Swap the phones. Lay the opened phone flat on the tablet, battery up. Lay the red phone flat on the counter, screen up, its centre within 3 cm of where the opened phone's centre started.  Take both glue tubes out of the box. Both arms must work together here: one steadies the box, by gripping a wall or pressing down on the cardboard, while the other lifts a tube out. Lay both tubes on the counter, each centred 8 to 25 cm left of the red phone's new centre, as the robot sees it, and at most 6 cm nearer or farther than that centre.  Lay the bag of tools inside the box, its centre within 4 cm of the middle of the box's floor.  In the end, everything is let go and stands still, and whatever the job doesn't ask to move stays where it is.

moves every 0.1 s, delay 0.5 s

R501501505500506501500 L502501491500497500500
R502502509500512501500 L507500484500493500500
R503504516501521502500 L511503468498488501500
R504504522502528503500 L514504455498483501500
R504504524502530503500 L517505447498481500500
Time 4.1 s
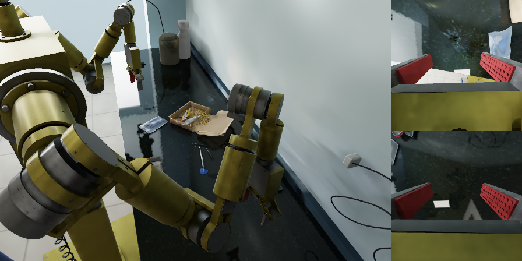C537 R541663374500600501548501412082e508634342 L429664556499600498551498414085e385634543

R505504523502531503500e496496519 L517505445497481501500e515507464
R504504522502531503500e496496517 L517505445497481501500e512505467
R504504520501530504500 L517506446498480501500
R504504521502530504500 L517506445497480501500
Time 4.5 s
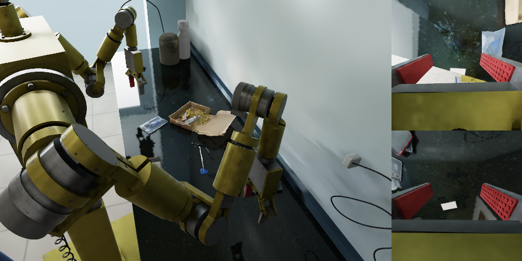C537 R542664378499600502524502403082e507634347 L431665545498600496564498423084e389636535

R503504521502531503500 L516506443497480501500
R503504521502531503500 L516506444497480502500e503502471
R503503521502531503500e494497513 L516506445497480502500e500501487
R503503521502531503500e496497510 L516507447498481501500
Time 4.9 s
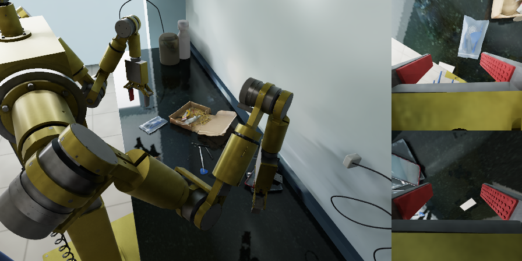C537 R545666388497600506473505404082e504632355 L437668521497600491585497447084e396639518

R504504520502531503500 L516508446498482501500
R504504522502531503500 L515511448498484500500e500501500
R504504523502530503500 L515514450499486500500
R504505524502530503500e496497507 L513514459499489500500
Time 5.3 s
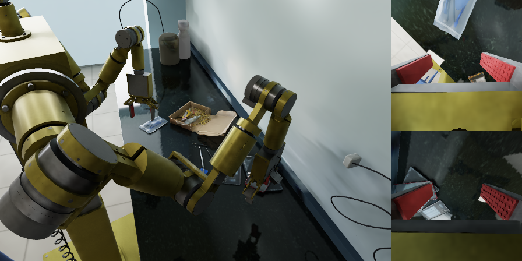C537 R548668397497599511429506429082e500631364 L444671495498599485598499479084e398641501

R504506526502531503500e498499504 L510513465499491499500e500501501
R506510525501531502500 L508509477500494499500e502499507
R506512528502531502500 L506506487500497499500
R504514527502527501500e493501506 L505503496
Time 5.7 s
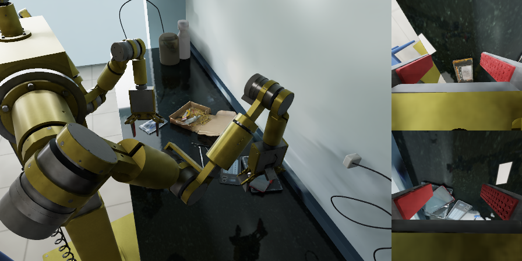C537 R550670405500599516404504473082e496630370 L451676470501598481600500507084e398642498

R503515525502523500500e496504500 L502501501
R503512516501516500500 L502499502e505496514
R500508510500510500500 L503499503e506495516
R499504505500504500500e503501496 L504500505
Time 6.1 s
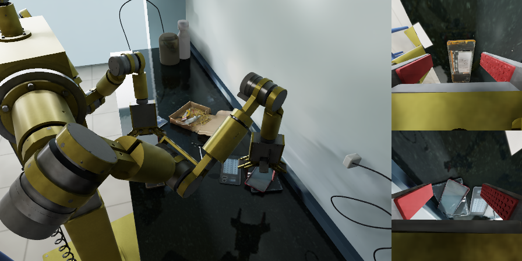C537 R554673417506598518403502524082e493629375 L454680456503598478598501519084e397642497

R498501502e506501494 L503500503
L501499501
hold
hold
